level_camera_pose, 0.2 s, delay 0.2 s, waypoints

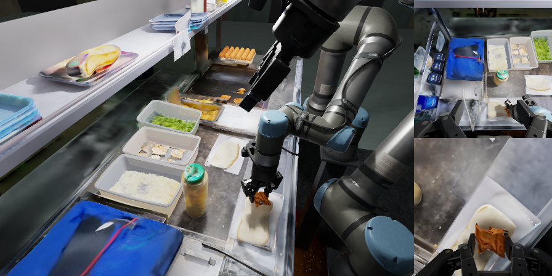R 179 671 551, 0 100 0, 95 0 30, 50. L 77 215 411, -46 87 16, 31 -2 95, 88. Camera 740, 0 60 80, 100 0 0
R545668388500600500595500530050 L519554353454587516531498595088

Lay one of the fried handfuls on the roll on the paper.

R544673387500600500595500531050
